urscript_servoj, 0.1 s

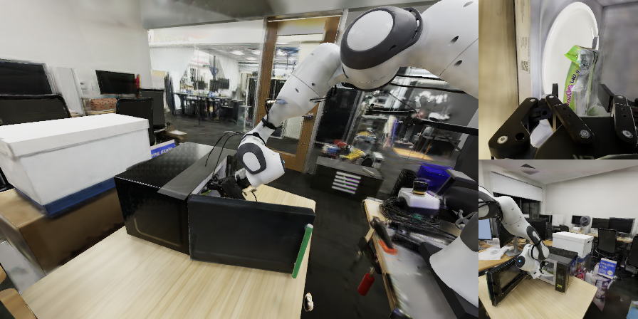R joints -27 62 20 -92 140 158 -85, 715 -75 118, 77 21 -60, 58 15 80, 59. Camera 360 421 561, 38 -84 -40, -89 -44 8
servoj([-0.4701, 1.0738, 0.3417, -1.6113, 2.4450, 2.7649, -1.4865])
rq_move(86)

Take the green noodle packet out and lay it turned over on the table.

servoj([-0.4104, 1.2159, 0.3285, -1.3858, 2.4299, 2.8492, -1.4269])
rq_move(87)
